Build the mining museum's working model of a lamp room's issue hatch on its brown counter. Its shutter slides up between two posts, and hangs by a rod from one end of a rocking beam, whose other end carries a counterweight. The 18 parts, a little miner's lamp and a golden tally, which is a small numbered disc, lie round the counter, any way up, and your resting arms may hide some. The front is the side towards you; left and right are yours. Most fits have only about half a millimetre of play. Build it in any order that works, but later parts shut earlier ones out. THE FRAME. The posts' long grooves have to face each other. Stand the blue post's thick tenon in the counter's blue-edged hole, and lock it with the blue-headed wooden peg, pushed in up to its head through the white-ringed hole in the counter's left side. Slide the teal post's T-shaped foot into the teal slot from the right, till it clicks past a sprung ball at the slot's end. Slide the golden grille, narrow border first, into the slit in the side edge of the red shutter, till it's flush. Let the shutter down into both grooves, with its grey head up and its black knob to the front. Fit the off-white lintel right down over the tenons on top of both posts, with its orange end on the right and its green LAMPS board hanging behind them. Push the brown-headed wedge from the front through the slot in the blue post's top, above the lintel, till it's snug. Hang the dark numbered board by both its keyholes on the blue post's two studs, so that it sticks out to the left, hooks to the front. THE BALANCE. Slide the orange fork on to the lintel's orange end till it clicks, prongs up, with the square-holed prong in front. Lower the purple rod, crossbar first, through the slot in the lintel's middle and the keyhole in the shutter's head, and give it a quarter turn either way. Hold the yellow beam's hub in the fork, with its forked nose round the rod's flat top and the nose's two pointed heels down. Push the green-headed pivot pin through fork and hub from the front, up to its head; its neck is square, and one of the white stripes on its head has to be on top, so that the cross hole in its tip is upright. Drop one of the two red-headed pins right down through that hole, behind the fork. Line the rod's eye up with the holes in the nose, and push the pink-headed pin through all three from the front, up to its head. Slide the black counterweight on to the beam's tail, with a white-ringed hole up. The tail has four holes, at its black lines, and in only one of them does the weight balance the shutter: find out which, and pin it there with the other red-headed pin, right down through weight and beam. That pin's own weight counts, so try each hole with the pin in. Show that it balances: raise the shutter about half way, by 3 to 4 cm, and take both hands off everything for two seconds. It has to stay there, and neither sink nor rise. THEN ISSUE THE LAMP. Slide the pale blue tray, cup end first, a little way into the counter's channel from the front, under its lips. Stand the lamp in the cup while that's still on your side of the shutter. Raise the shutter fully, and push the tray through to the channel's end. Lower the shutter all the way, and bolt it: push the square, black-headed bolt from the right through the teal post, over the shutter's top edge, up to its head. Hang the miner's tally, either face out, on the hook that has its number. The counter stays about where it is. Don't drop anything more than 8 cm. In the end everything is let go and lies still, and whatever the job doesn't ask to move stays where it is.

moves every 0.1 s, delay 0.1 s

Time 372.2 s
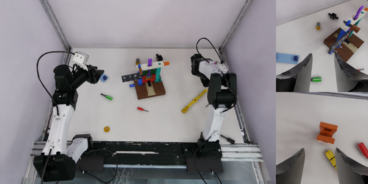C561 R611726397583555509510501401052 L450665378556515581583489445036

R508489492501506492500
R508487494500503493500
R508488497500502494500
R507488498499501494500
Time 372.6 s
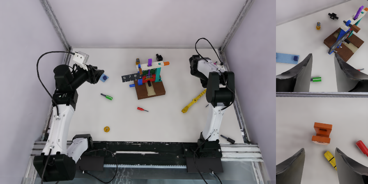C561 R612726396585553505504503400052 L450665378556515581583489445036

R506490498499501495500
R505493499499500496500
R503498498
hold
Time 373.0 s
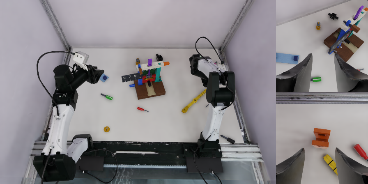C561 R613724395587549504503503400052 L450665378556515581583489445036

hold
hold
R499502499
hold
R499502499
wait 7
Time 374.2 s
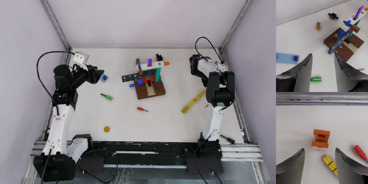C561 R614724395588548504503502400052 L450665378556515581583489445036

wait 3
R506507499501505501500
R511513498501508501500
R511514498502508501500
R513515500502509501500
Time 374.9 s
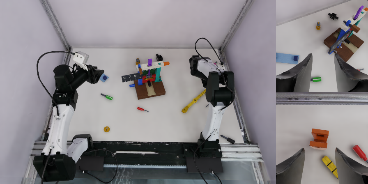C561 R614726394588548502501501400052 L450665378556515581583489445036

R512510501503508501500
R510509503503508501500
R509508503502507501500
R507505503502506501500
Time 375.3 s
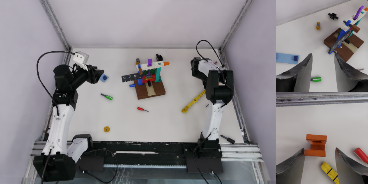C561 R618731394588548496495500400052 L450665378556515581583489445036

R507504502502505501500
R507504502502505501500
R507505503502505501500
R507505503502505501500
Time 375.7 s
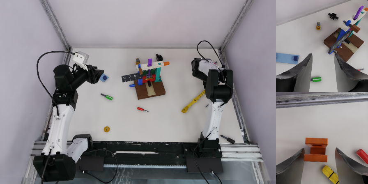C561 R619732394588547493492500400052 L450665378556515581583489445036

R505503502502504501500
R504500502502503501500
R503498502502503501500
R502498503502503501500
